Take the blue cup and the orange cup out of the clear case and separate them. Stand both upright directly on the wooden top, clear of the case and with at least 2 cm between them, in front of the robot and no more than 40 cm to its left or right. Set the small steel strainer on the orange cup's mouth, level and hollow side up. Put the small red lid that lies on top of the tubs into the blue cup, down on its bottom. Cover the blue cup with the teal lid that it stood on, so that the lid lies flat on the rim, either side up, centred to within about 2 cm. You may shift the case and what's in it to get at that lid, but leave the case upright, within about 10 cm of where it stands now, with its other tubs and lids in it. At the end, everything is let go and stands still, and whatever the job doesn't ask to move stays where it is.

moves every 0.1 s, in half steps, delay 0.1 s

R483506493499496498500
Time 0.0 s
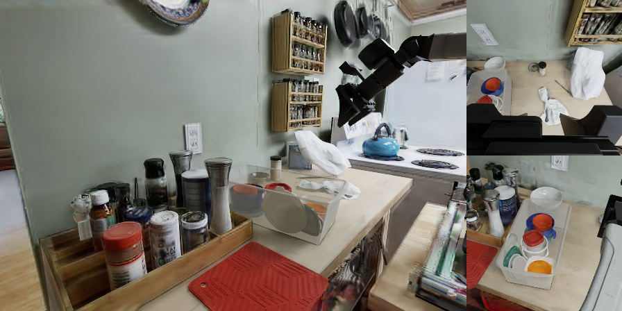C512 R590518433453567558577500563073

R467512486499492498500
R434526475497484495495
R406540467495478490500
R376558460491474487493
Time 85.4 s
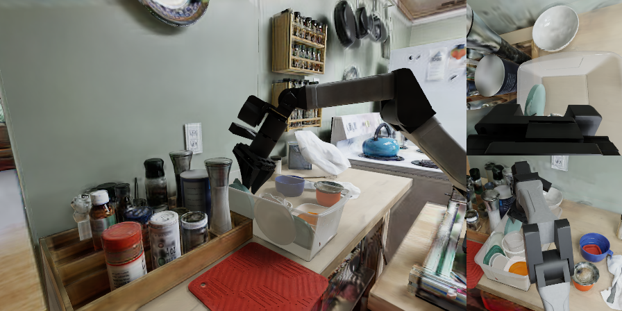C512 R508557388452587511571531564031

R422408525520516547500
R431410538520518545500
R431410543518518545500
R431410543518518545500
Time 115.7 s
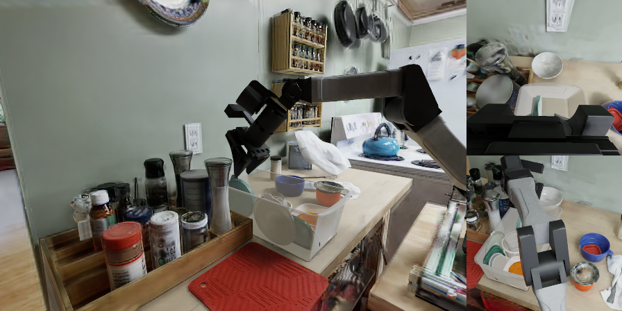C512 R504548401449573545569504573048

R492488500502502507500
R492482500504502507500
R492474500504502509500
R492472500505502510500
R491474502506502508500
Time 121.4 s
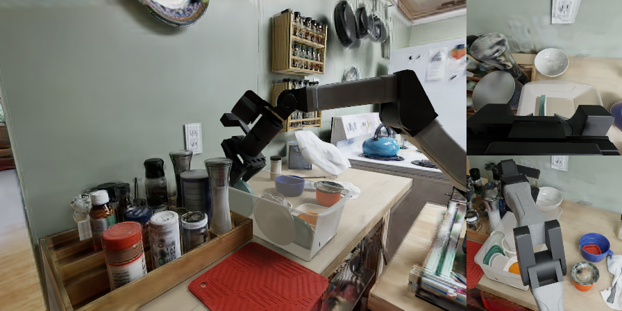C512 R501554398449574544569505572048

R498490499
R498490499501500502486
R498488499501500502486
R498488501501500502461
R499488502501500502473
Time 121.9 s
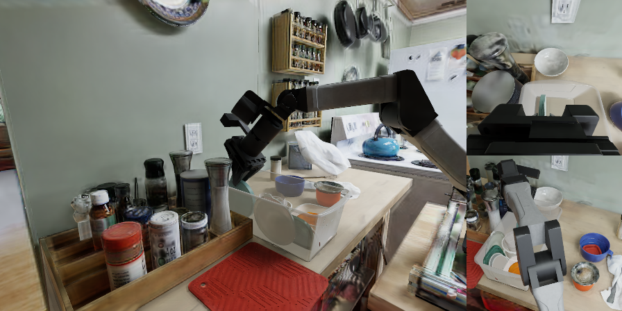C512 R501554398449574544569505572022

R499488502501500502479
R498488501501500502491
R498488501501500502491
R499488502501500502491
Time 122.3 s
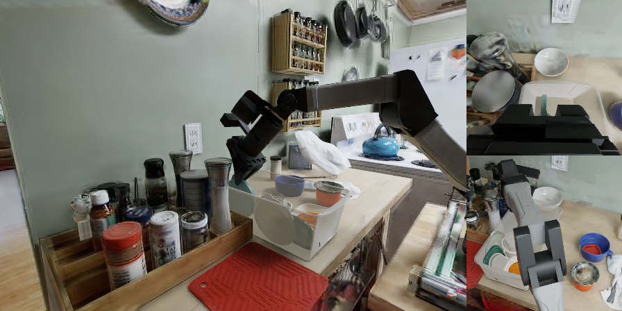C512 R501554398449574544569505572011

R499460502504500507491
R500434500509502511491
R506392500513502518491
R510358501518504524491
R532326505513504527491
R553316511507506527491
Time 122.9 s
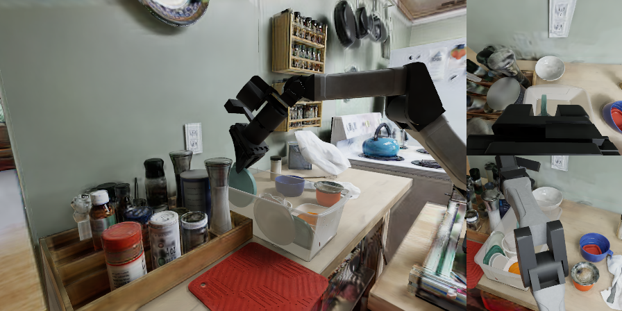C512 R503539398443567548569507572011

R575340528496512528491
R586366539489514532491
R591418560477518537491
R578462568469520541491
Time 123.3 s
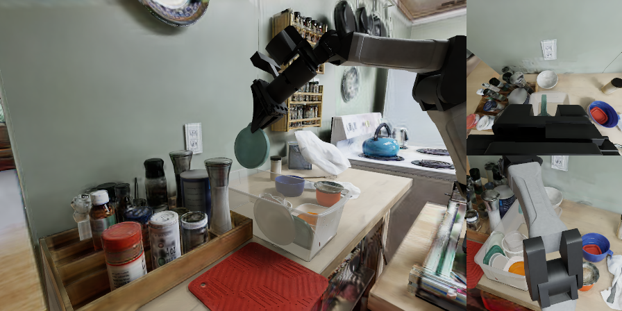C512 R515516401437560549570517569011

R562486574464520554491
R554490574460520566491
R559490577456520579491
R562478587456522589491
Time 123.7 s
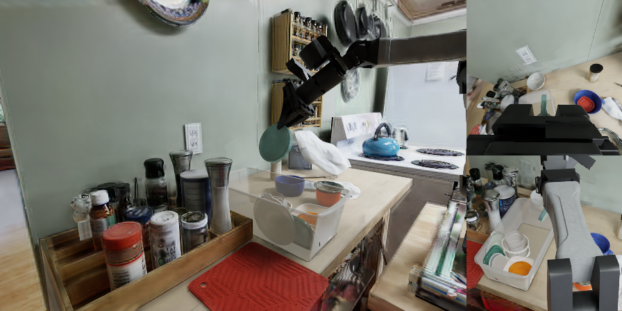C512 R537520416435558550576544549011

R562480589459522592491
R557486585463518591491
R549500575469514587491
R548510570472510582491
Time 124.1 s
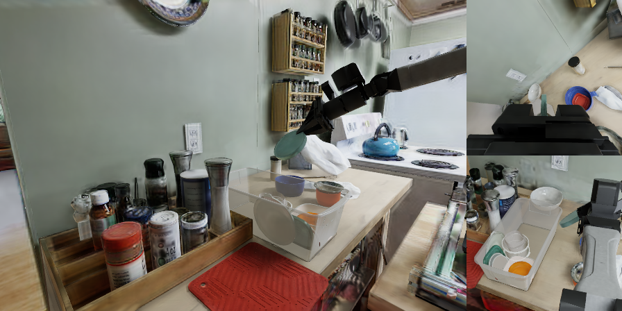C512 R554527431427544553561576521011

R548512566476508574491
R549508562482506570491
R540508557489502559491
R535524552492498548491
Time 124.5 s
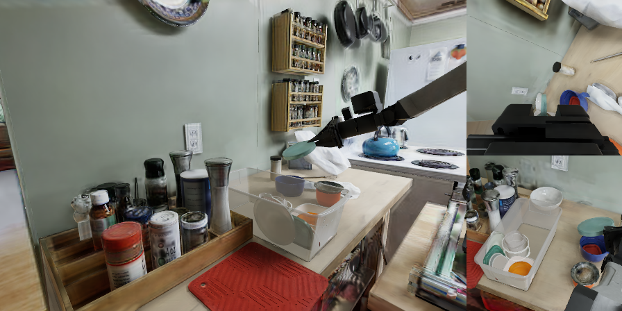C512 R566535443423530556538592503011

R530536540496496536491
R528538533500494527491
R522532525505492520491
R519528522506492514491
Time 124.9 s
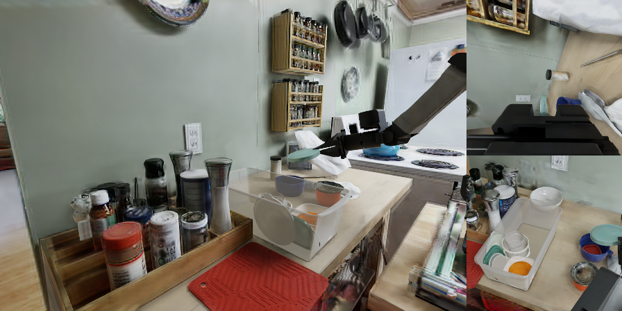C512 R572543450421524556527596498011

R509516511507492512491
R502508501505494510491
R497504495504494507491
R497504495503496505491
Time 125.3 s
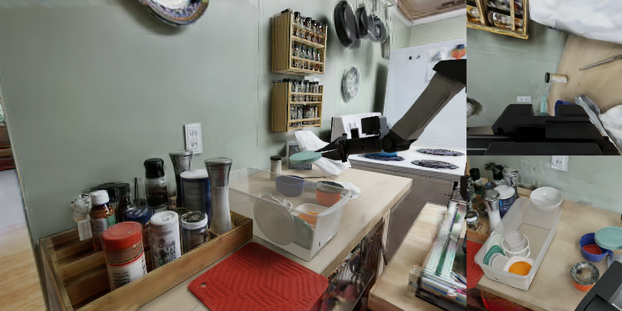C512 R573544451419520556524597501011

R497508497501496504491
R497510497
R499510498
R501508498
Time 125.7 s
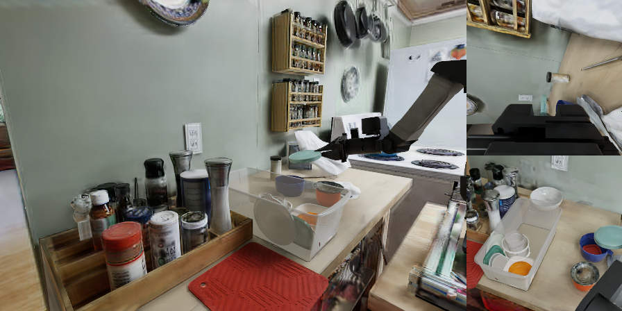C512 R573544451419518555523597502011

hold
hold
hold
R501502502
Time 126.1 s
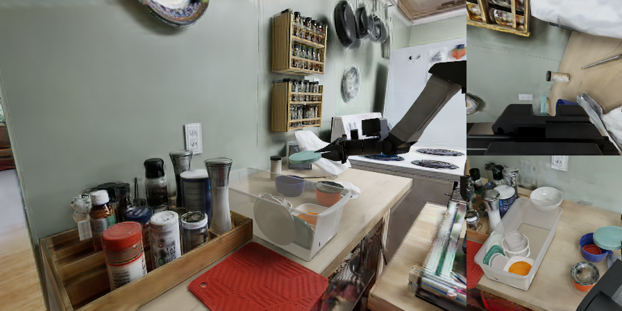C512 R573545451418517554522598502011

R501504502
hold
hold
hold
hold
